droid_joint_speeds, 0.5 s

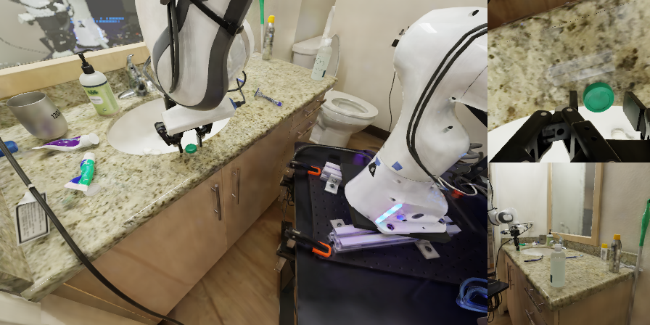R joints 42 15 -42 -142 12 157 39, 498 -37 15, 8 -10 -99, 77 64 -1, 50. Camera 301 341 369, 9 -69 -71, -99 -17 4

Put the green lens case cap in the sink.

[0.00, 0.00, 0.00, 0.00, 0.00, 0.00, 0.00, 0.43]
